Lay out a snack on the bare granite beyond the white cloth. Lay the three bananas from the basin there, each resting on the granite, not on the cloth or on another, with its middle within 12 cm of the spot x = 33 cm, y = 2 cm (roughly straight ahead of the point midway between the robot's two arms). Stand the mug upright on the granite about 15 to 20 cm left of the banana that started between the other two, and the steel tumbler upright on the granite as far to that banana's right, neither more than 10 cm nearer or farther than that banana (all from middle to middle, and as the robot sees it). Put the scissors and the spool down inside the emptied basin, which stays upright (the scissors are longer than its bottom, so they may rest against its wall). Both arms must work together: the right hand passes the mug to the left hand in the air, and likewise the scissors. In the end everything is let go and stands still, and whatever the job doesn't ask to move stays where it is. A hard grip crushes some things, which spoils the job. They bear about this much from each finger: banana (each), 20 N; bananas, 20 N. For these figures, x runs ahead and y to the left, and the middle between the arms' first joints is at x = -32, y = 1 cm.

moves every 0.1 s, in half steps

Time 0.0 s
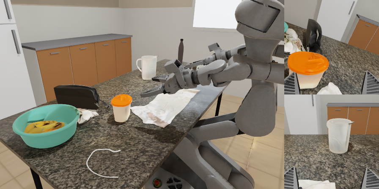C523 R578580568425538554559502581118e697535457 L503581464425538554544468584119e643538382

L481502490498500498494
L463506483496498496494
L438500479496498496488e428586494
L416500469493498493488e394608493
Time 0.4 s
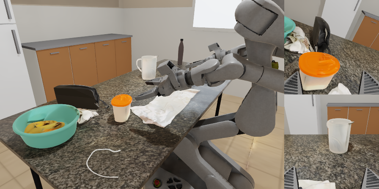C523 R578580568425538554559502581118e697535457 L494584457426544551541469586106e635548383

L404500470491500493488
Re511500511 L398496474493500493488
Re513500511 L413496479495500494488
L429494486496500496488e385548503
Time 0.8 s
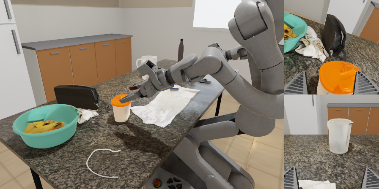C523 R578580568425538554559502581118e698535458 L477585450428551547538472588086e609567386

L439496487496500498488e406516466
L440504475492498497488
L425508466491498493488
L407508460491498489488e370468427
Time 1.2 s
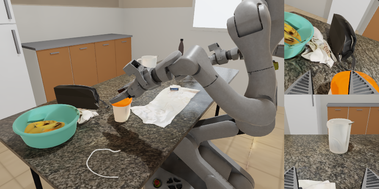C523 R578580568425538554559502581118e699535458 L465587446431556545537474589066e588568378

L391506455489492485488e349456437
L383502460489488483488
L376498472494486477490
L371494479496484474495e333402478
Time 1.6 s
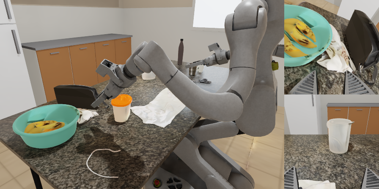C523 R578580568425538554559502581118e699535459 L443590441438569537525473593049e558557372

L365490477496480472500e338354465
L362488467494476469500
L371488459492474475500
Re509500509 L379480458492470481500
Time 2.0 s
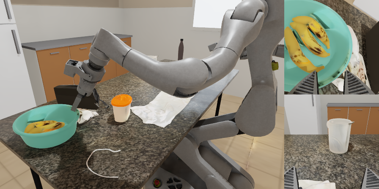C523 R578580568425538554559502581118e699535459 L422595438452584526506474596049e530531372

Re509500509 L411486465489468487500e423372534
L427482460488466495500e446384526
L445484459488470501500
L458482468490472503500
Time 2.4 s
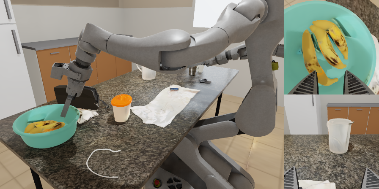C523 R578580568425538554559502581118e700535460 L413599432455589508485484598049e518511378

L474490480492476503500
L469476483494480505500
L473480488494482505500
L472476496496482506500
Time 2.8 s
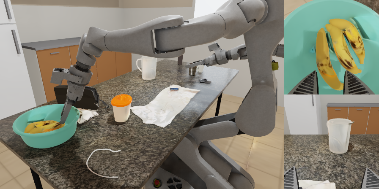C523 R578580568425538554559502581118e700535460 L412604426456590494472493596049e513501383

L470474500496482506500
L470472504496484506500
L467472505496482506500
Re509500509 L472482502496480504500
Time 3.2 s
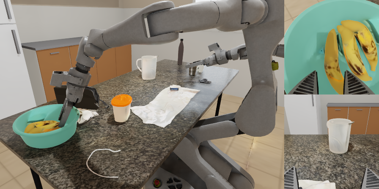C523 R578580568425538554559502581118e700535460 L410607423458589482460500592049e508494391

Re509500509 L471474510500488506500
L479474512502496506500
L496494504
hold
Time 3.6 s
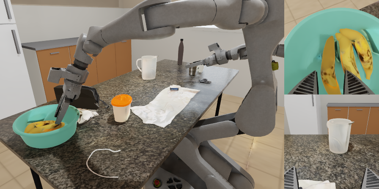C523 R578580568425538554559502581118e701535461 L407603424456588481457498590049e507492395

hold
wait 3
L497518494500502496500
L491534487503502492500
L487554483503502490500
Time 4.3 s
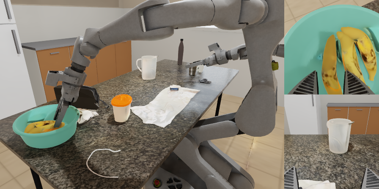C523 R578580568425538554559502581118e701535461 L406608423459589482458499591049e506493398

L485564483503502490500
L487558489503500492500
L487550493e488520553
L488540499
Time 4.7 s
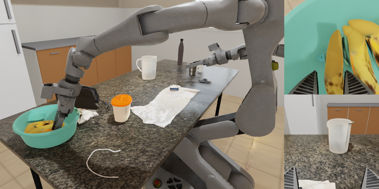C523 R578580568425538554559502581118e701535461 L403619419463591483458500591049e503498407

L486524503
L494516503502502500495
L502512500500502498495
L502506498500500498494
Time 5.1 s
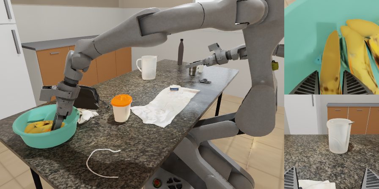C523 R578580568425538554559502581118e701535461 L401621420462591483458500591043e502500411

L502504500500500500494
L502502500502500500494
L502502500502500500494
L500500500500500500494
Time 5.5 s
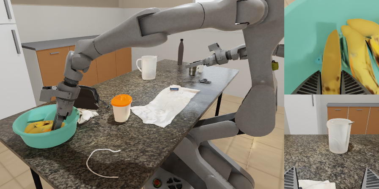C523 R578580568425538554559502581118e701535461 L401621420462591484458499591035e502500411

L500500502500500500494
L500500500500500500494
L500500498500500500495
hold
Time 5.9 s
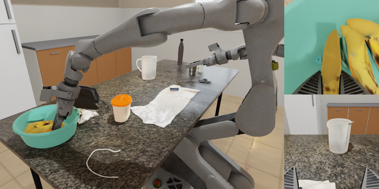C523 R578580568425538554559502581118e701535461 L401621420462591484459499591032e502499410

hold
L500500500500500500507
L498482502
L498466504
L491432509498500506500
L487406513497500508500
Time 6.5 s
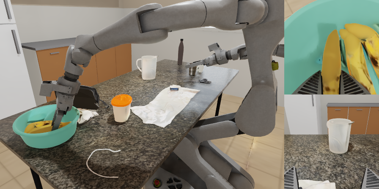C523 R578580568425538554559502581118e701535461 L402614421462591482459500591032e503495407

L484386523499502512500
L487378533499504512500
L509392559501514508500
L526408580504522504500
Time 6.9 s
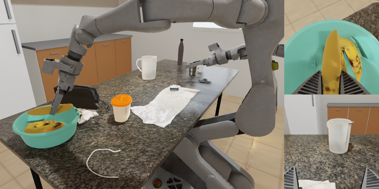C523 R578580568425538554559502581118e701535461 L403594429456589485465499594032e506486399

L540424596506528498500
L549430606508530497500
L553430613510532497500
L555432611508532497500
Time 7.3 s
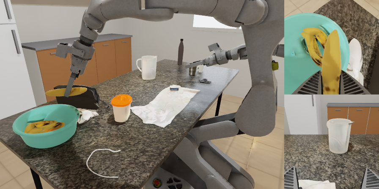C523 R578580568425538554559502581118e701535461 L414582450457590499485494599032e508479396

L555436609508530497500
L555434613508532499500
L559446611506530498500
L563460610504528498500
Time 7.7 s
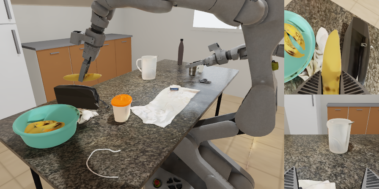C523 R578580568425538554559502581118e701535461 L426572471461591512506490599032e509473398

L565488610502524500500
L567510610500520500500e492480544
L571530610500518502500e489484555
L569528612500516504500
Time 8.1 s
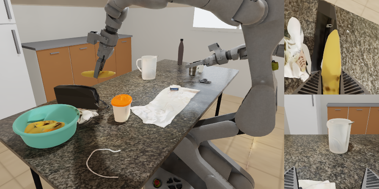C523 R578580568425538554559502581118e701535461 L439575492463591517519490598032e507471407

L569534612498516504500
L571544608498516504500
L575544611498516504500
L573544608498516504500
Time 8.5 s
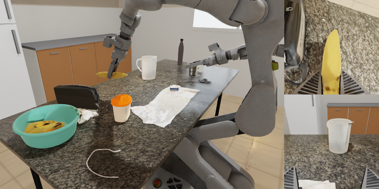C523 R578580568425538554559502581118e701535461 L454584513463591519529492595032e505472421

L573544610498518504500
L571544610498516504500e512506603
L569542610498516504500e519508608
L573540610498516504500
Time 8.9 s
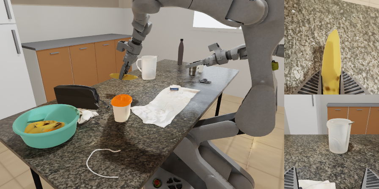C523 R578580568425538554559502581118e701535461 L468593534463590521540495592032e508475441

L575542611498516504500
L577546611498516502500
L571550610498516502500
L569556608496516502500
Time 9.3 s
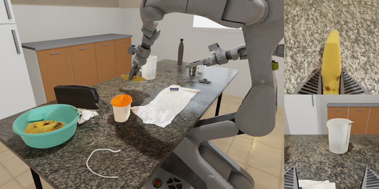C523 R578580568425538554559502581118e701535461 L481602555464590523548497587032e515482461

L562562603496516500500
L558566599496514500500
L542566572496510500500
L536566551498510500500
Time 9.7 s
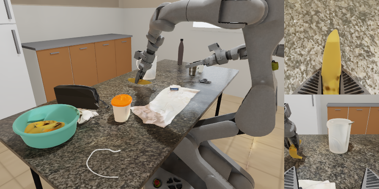C523 R578580568425538554559502581118e701535461 L490615572466591524555499583032e529494478

L516554523
L509544507
L500522502500500500516
L500506502500500500516
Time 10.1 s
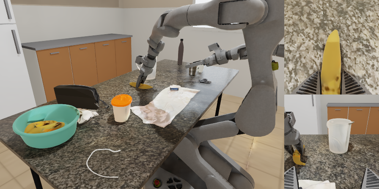C523 R578580568425538554559502581118e701535461 L491622573467591524556499583041e534500482

L498498502500500502510
hold
hold
hold
R505502508 L502476498
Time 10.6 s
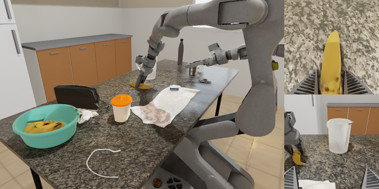C523 R579581568425538554559502581118e701535461 L492621573467591523557500582046e533499481

R511502517 L509454493
R510502521498502502500 L494424477
R510502521 L479408460
R516506527498502502500 L453408438502494500500
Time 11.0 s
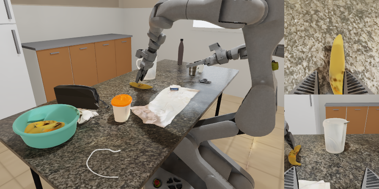C523 R582581573425538555560502580118e700537462 L491608567466591523557500582046e524489473

R519506534498504502500 L438416423504490502500
R523508542498504502494 L423434409506484504500
R526508546498504502494 L418446401507482507500
R528508548496504504494 L414454395507480507500
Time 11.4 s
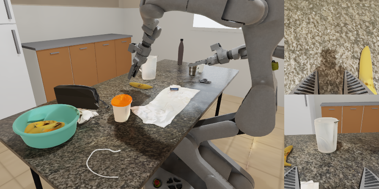C523 R587582582427538556562504578112e698542464 L477597549461589523549499587046e512478455

R528508550496504504500e500528528 L412454396507480509500
R528508552496504502495e501528532 L412454396505480508500
R528508552498504502500 L414454397505480506500
R526508550498504502495 L414454397507480509500
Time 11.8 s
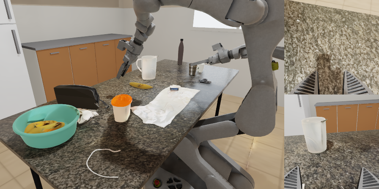C523 R594584593428539558565507576105e698548470 L461589528454586521537498593046e507473436

R526508550498504502500 L414456397507480509500e497464413
R524508552496504502495 L416456397507480507500e505464418
R524508554496506500500 L417446407509480507500
R522508554496506498500 L420458403507478507500
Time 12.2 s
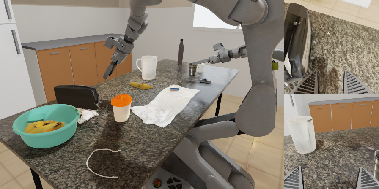C523 R600586604431540560568508573100e696554477 L445581507447583517524495597046e507468420

R524508554494506496500 L418472397506476504500
R521508556495508494500 L418486393504472502500
R519508558495508492500 L417496389504468502500
R517508558495508492500 L417504387504466500500e504500472
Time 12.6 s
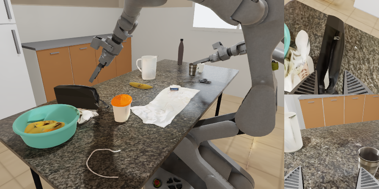C523 R606588615437546562573507568100e695560489 L429581486444582508505494600046e507469410

R517508560495508490500 L417506387502466500500e503498482
R517506560495510490500 L416496397504466500500
R517504560495510490500 L420504393504466500500
R515504557495508492500 L429524390502468500500
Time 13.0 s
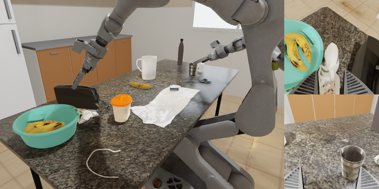C523 R611590627445554564578504563100e691565503 L413581464442582496482492598046e507471407

R516504555495508492500 L437538392500468500500
R514504549495508492500 L446562395500468504500
R510502545497506492500e497496562 L454578400497470508500
R509500537497504494500e508488551 L466584407496474506500
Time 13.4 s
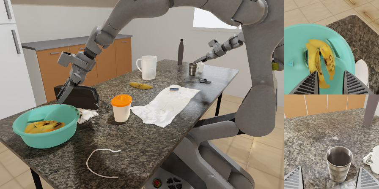C523 R614592636452559565581502558100e688567515 L402592444441579483463492592046e505478409

R511500531498504494500 L469578415496476506500
R510500527498504496500 L477564434496482506500
R506502523498504498500 L484550451498486504500
R503500514e512488521 L494528477500492502500
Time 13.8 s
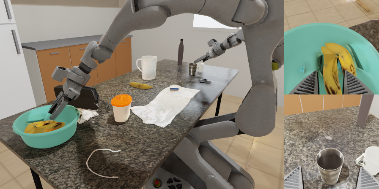C523 R616592641455561565583501556100e688566521 L397603432441576474453493588046e503486413

R498500504e517486511 L498510494
hold
R498504498
R496502498
R496502496
R498502498
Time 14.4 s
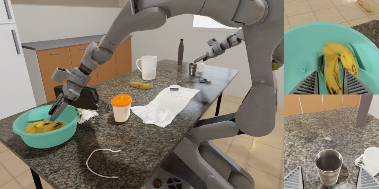C523 R616592642456561566583500556100e690564522 L397604431441576474452493587046e502487414

hold
hold
R492522505 L492518495502500496500
R485540513 L485536493503502492500
R484554529500500498494 L481554486501502490500
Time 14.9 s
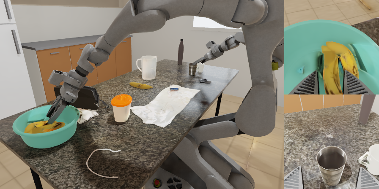C523 R614598643456562565583501556098e689565522 L394608431443578476452492587046e502490416

R477562538500500498494e497498518 L479560484501502490500
R474550544e490500525 L483556483501502492500e496554520
R480536549 L486548481e499552512
R481522541 L495546467
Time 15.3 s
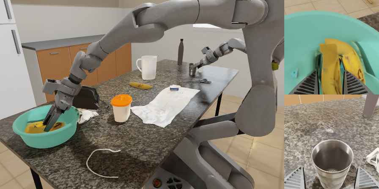C523 R609610650456563564583500556093e687565526 L390617428446581477452492587046e501498421

R483514535 L494534475
R492502521502500500494 L495518492498502500496
R499494510502500500494 L500510496
R502492504502500500488 L504504498498500498495
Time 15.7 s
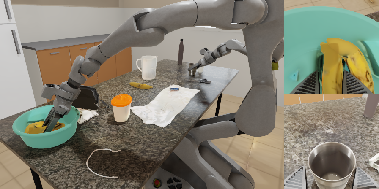C523 R607611652456562564583500556085e685565528 L389620426446581477452493587042e502502423

R502494504502500500488 L502502498498500500494
R502494504502500500488 L504502498500500500494e501506486
R504494504502500500488 L504502498500500500494e501506486
R504496504502500500488 L503506490498500498494
